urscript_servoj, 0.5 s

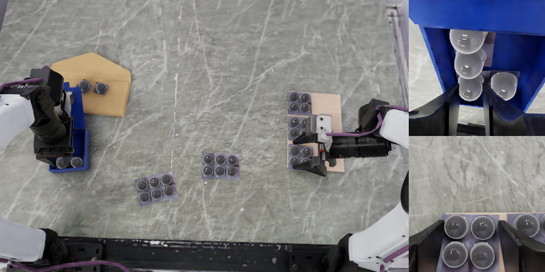R joints -13 107 50 -50 -58 -110, 258 -237 25, 5 87 -50, 100 -5 0, 58. L joints 1 95 52 -48 -9 -6, 222 329 28, -3 13 -99, 12 -98 -14, 23. Camera 15 -10 833, 33 0 -94, 3 -100 1
servoj([-0.2319, 1.8749, 0.8656, -0.8686, -1.0118, -1.9157]) # right
rq_move(81) # right
servoj([0.0217, 1.6661, 0.9015, -0.8445, -0.1485, -0.1066]) # left
rq_move(186) # left

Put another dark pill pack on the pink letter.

servoj([-0.1226, 1.6846, 0.8747, -0.9400, -1.0242, -1.7623]) # right
rq_move(54) # right
servoj([0.0217, 1.6692, 0.8992, -0.8399, -0.1485, -0.1066]) # left
rq_move(142) # left
